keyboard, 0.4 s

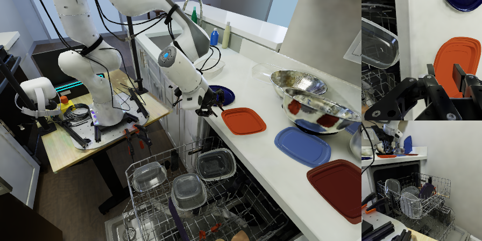R 159 460 576, 58 78 23, 71 -62 32, 31. Camera 517, 0 66 75, 100 0 0

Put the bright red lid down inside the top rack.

> d5 f3 s14 e4 x1
